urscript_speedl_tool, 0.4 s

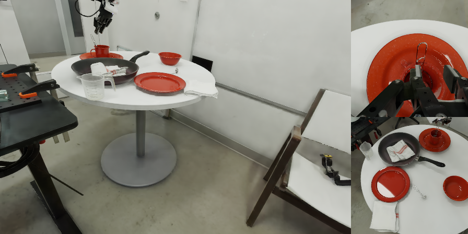R -443 172 1157, -49 85 18, 31 -2 95, 37. Camera 340, 6 53 85, 99 -11 0

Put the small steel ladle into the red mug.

speedl(in_tool([-0.110, -0.004, -0.124, 0.00, -0.26, -0.28]), a=5)
rq_move(151)
